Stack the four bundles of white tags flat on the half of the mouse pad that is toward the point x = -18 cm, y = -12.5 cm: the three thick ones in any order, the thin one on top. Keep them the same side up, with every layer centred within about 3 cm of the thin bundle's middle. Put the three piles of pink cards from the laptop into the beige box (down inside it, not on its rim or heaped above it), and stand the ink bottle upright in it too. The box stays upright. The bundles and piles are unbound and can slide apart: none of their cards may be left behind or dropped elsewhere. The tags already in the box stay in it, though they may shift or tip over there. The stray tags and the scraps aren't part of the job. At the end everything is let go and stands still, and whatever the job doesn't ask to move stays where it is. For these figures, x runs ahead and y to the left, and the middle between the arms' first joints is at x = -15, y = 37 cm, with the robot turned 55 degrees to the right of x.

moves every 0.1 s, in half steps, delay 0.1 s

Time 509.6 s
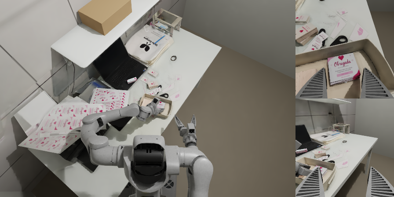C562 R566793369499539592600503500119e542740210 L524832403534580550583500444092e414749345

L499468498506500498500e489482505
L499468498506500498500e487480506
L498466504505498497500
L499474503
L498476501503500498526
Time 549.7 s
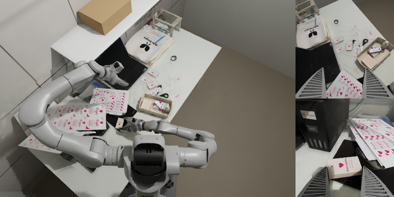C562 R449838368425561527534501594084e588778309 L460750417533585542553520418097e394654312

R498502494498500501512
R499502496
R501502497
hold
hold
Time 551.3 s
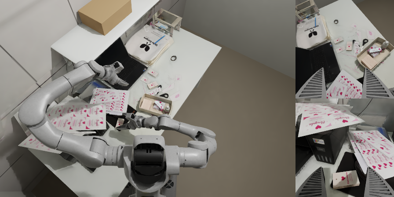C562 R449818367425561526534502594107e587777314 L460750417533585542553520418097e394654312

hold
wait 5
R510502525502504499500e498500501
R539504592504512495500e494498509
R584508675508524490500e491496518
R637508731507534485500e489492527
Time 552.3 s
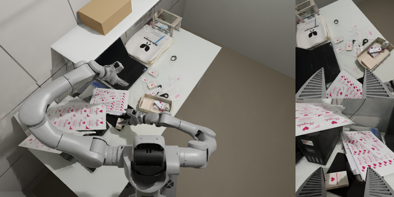C562 R454817381428561532539499592107e586776316 L460750417533585542553520418097e394654312

R684502750500542486500e488488532
R718496736493546490500e489486534
R731494698489546495500e493486532
R716498645486544500500e495486525
R673504592485536503500e496488519
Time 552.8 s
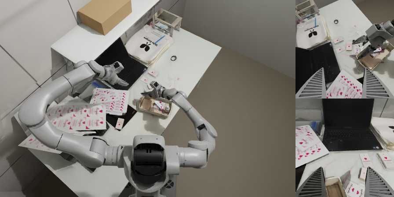C562 R503813438449567554570496571107e584773323 L460750417533585542553520418097e394654312

R608508547489522502500e496492512
R543508517494508502500e499498506
R509506503
R504502502
R504500502
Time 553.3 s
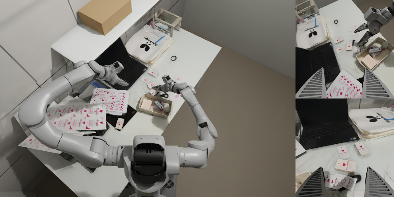C562 R522814447455570556579502561107e583771326 L460750417533585542553520418097e394654312

R504502502
hold
hold
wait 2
R485506520
R469512540
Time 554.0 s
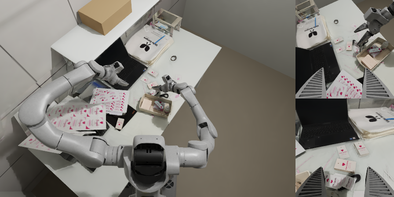C562 R522815448455570556579502561107e583771326 L460750417533585542553520418097e394654312

R463526545
R466540543
R473558531
R478562525
R486566515
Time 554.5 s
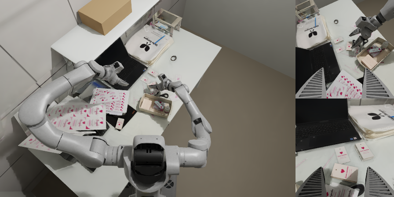C562 R515825457455570556579502561107e576770331 L460750417533585542553520418097e394654312

R491568508
R494554502
R495542496
R497530495
R497524495
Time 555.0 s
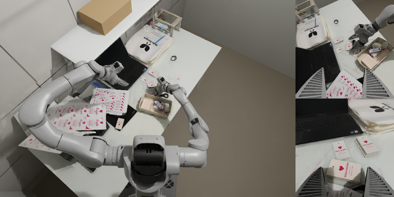C562 R514837459455570556579501561107e572772331 L460750417533585542553520418097e394654312

R497516495
R497512495
R497510495
R498510494
R498508494500500500460
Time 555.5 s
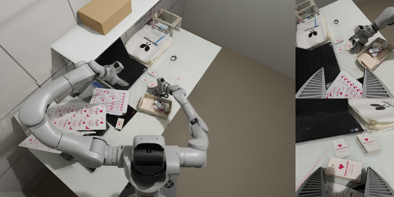C562 R514839459455570556579502561107e571772331 L460750417533585542553520418097e394654312

R498508494499500498460
R499506496499500498474
R499506496499500498479
R501506497499500498479
R502506496499500498479
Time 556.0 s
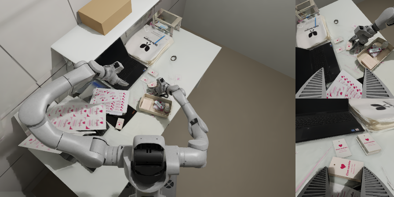C562 R513839459455570556579501561085e571772330 L460750417533585542553520418097e394654312

R502506496
R502506496
R502496496
R502488496
R502458499
R499430503
R500412507
R500412507
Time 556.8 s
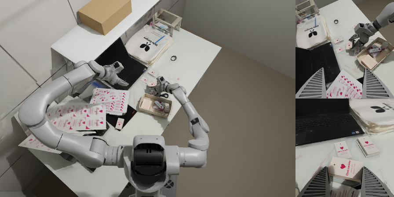C562 R513830457456571555579502561085e573771331 L460750417533585542553520418097e394654312

R501442509
R500472507
R501490504
R499490506
R499490506
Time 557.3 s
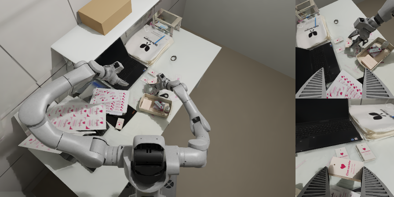C562 R514824458456571555579501561085e574769333 L460750417533585542553520418097e394654312

R499490506
R501492504
R501494504
R499496503
hold
hold
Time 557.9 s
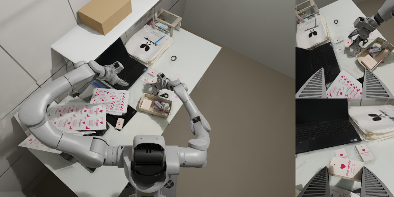C562 R514823458456570556579501561085e574770333 L460750417533585542553520418097e394654312

hold
R482488478500498500490
R467476455500494500490
R457486437498494501490
R459494436
R455500431497496499490
R466502451
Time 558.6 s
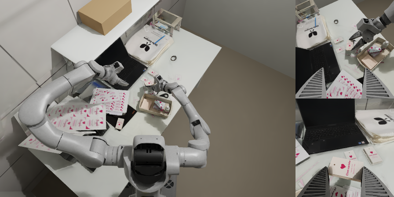C562 R506817448454569555577501563085e574773329 L460750417533585542553520418097e394654312

R468504454
R463502446500496500490e501514477
R450502430498494501490e501516473
R475506457
R471508454
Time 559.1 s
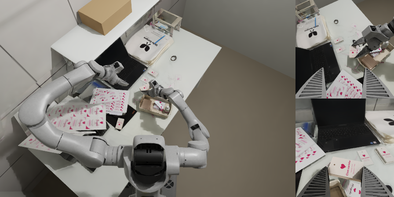C562 R496816436452569554575501566085e573777323 L460750417533585542553520418097e394654312

R460506442499496498490
R450504430497494499490e489516474
R467506452e500508486
R469506455
R464508444500496500490
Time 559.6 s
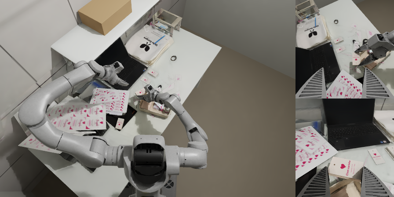C562 R489815426451570553574501567085e570779319 L460750417533585542553520418097e394654312

R449508429498494501490e487516470
R469510451
R469508455497496499490
R461508444
R450508430497494499490
